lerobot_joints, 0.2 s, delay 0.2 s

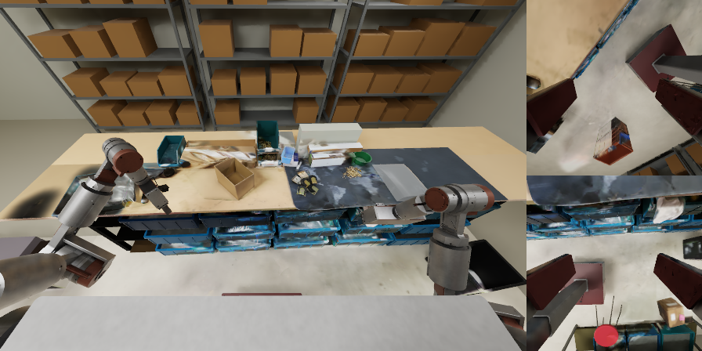R joints 114 -68 -82 -116 24 124 3, 392 -433 190, 29 -1 -96, -1 -100 1, 84. L joints -116 -71 119 -111 -36 121 2, 465 411 199, -1 -4 -100, -69 -72 3, 84. Torso joints 364. Base. Camera 63 0 830, 67 -1 -74, 0 -100 1
{"right_j1.pos": 113.6, "right_j2.pos": -68.4, "right_j3.pos": -82.4, "right_j4.pos": -115.9, "right_j5.pos": 23.8, "right_j6.pos": 123.5, "right_j7.pos": 3.3, "right_grip.pos": 100, "left_j1.pos": -116.4, "left_j2.pos": -70.7, "left_j3.pos": 118.9, "left_j4.pos": -110.9, "left_j5.pos": -36.4, "left_j6.pos": 120.9, "left_j7.pos": 2.5, "left_grip.pos": 100, "t1.pos": 364.0, "forward.pos": 0.0, "left.pos": 0.0, "turn_left.pos": 0.0}

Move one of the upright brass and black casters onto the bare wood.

{"right_j1.pos": 113.6, "right_j2.pos": -68.4, "right_j3.pos": -82.4, "right_j4.pos": -115.9, "right_j5.pos": 23.8, "right_j6.pos": 123.5, "right_j7.pos": 3.3, "right_grip.pos": 100, "left_j1.pos": -116.4, "left_j2.pos": -70.7, "left_j3.pos": 118.9, "left_j4.pos": -110.9, "left_j5.pos": -36.4, "left_j6.pos": 120.9, "left_j7.pos": 2.4, "left_grip.pos": 100, "t1.pos": 364.0, "forward.pos": 19.8, "left.pos": 3.9, "turn_left.pos": 2.1}
